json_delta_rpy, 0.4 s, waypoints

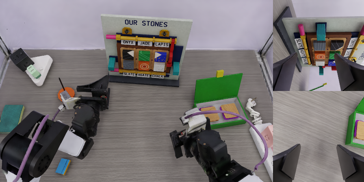R 309 -161 99, 83 29 -47, 38 -92 11, 72. L 497 108 112, 100 -5 -2, 2 -4 100, 73. Camera -11 2 861, 54 -1 -84, -1 -100 1

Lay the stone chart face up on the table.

{"right": {"position": {"x": 48.6, "y": 8.0, "z": 24.9}, "rotation": {"roll": -16.7, "pitch": -12.9, "yaw": 5.3}}, "left": {"position": {"x": 31.8, "y": -8.7, "z": 2.8}, "rotation": {"roll": -1.8, "pitch": 0.2, "yaw": 0.8}, "grip": 0.83}}
